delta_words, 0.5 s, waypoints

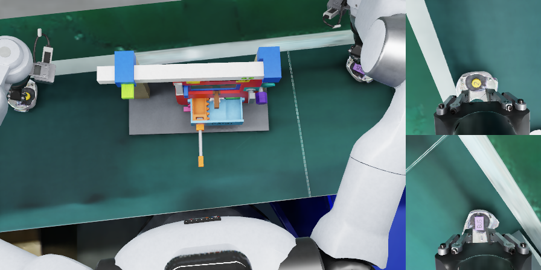R 418 1203 411, 23 96 -13, 48 0 87, 24. L -472 1202 320, -26 97 2, -9 0 -100, 30. Camera 1273, 0 99 17, 100 0 0

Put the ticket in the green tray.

R right 6 down 21 near 2 tipaway 0 open 7 L left 4 down 14 away 2 tipaway 0 open 1
